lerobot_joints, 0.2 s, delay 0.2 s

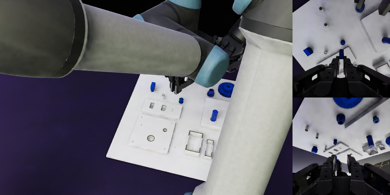R joints -202 -64 93 -82 -64 30, 528 -199 121, -35 61 -71, -87 -49 0, 26. L joints -228 -68 103 -126 -90 -2, 488 -92 95, 1 -1 -100, -72 -69 0, 8. Camera -115 -3 713, 67 0 -74, -1 -100 0
{"right_j1.pos": -201.7, "right_j2.pos": -63.7, "right_j3.pos": 93.4, "right_j4.pos": -82.1, "right_j5.pos": -63.9, "right_j6.pos": 30.1, "right_grip.pos": 30, "left_j1.pos": -228.3, "left_j2.pos": -68.4, "left_j3.pos": 103.5, "left_j4.pos": -125.7, "left_j5.pos": -89.8, "left_j6.pos": -2.2, "left_grip.pos": 10}

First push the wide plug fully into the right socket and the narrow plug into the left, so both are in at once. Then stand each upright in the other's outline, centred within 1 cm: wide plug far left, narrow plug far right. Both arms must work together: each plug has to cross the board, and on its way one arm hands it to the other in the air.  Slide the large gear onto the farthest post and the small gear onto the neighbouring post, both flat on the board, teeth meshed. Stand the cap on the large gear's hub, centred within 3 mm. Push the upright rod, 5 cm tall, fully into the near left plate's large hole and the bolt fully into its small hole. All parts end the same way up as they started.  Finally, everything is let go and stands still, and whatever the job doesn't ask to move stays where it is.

{"right_j1.pos": -201.7, "right_j2.pos": -63.7, "right_j3.pos": 93.4, "right_j4.pos": -82.1, "right_j5.pos": -63.9, "right_j6.pos": 30.1, "right_grip.pos": 30, "left_j1.pos": -230.4, "left_j2.pos": -66.7, "left_j3.pos": 98.5, "left_j4.pos": -121.9, "left_j5.pos": -89.8, "left_j6.pos": 10.6, "left_grip.pos": 1}
